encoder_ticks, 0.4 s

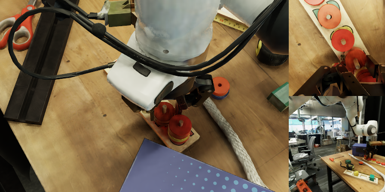R joints -2 49 1 -84 0 133 -56, 717 -18 36, -1 0 -100, -81 58 0, 36. Camera 911 149 571, -31 -35 -88, -75 66 0
2025,2608,2054,1094,2053,3560,1406,36

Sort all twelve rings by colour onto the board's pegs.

2027,2601,2053,1093,2051,3555,1408,57
